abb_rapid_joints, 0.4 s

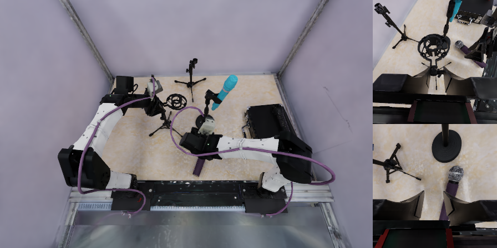R joints 68 93 60 -31 42 72, 219 -5 94, 72 5 -69, -16 -96 -23, 53. L joints -6 82 71 -38 49 41, 338 157 227, 33 -80 -50, -92 -39 1, 37. Camera -109 18 862, 49 4 -87, 1 -100 -4
T_ROB_R: MoveAbsJ [67.6,93.2,59.8,-30.9,42.2,72.3], vmax, fine, tool0;
T_ROB_R: g_MoveTo 52.8;
T_ROB_L: MoveAbsJ [-6.4,81.9,71.1,-38.1,49.1,41.3], vmax, fine, tool0;
T_ROB_L: g_MoveTo 37.5;

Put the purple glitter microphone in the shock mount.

T_ROB_R: MoveAbsJ [63.7,90.0,61.7,-47.2,32.0,80.0], vmax, fine, tool0;
T_ROB_R: g_MoveTo 58.7;
T_ROB_L: MoveAbsJ [-6.4,81.9,71.0,-37.8,49.1,41.3], vmax, fine, tool0;
T_ROB_L: g_MoveTo 15.3;
